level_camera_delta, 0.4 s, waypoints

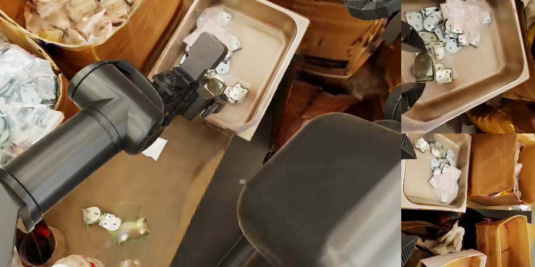R 270 675 505, -77 57 29, 35 0 94, 94. L 23 812 349, 41 81 41, 70 2 -72, 44. Camera 915, 0 95 30, 100 0 0

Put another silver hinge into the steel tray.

L561503527507505489487
